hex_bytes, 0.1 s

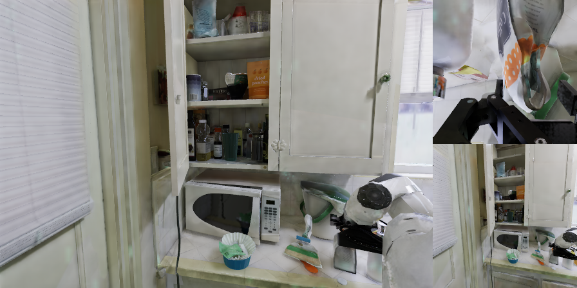R 499 408 761, 29 64 72, -93 -1 38, 62. Camera 561, 0 11 99, 100 0 0

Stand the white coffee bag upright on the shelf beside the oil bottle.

800800800800800800BDA
